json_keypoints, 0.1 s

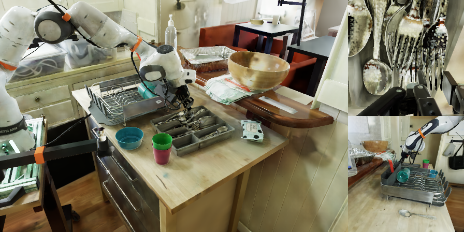R 777 -95 72, 37 12 -92, -24 97 3, 21. Camera 314 -1074 684, 32 79 -52, 93 -37 1
{"arm": {"points": [732.4, -109.4, 182.3, 782.3, -114.6, 71.4, 772.5, -74.6, 72.8]}}

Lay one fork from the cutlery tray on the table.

{"arm": {"points": [745.4, -108.3, 193.5, 800.9, -102.1, 86.8, 796.4, -82.6, 87.5]}}
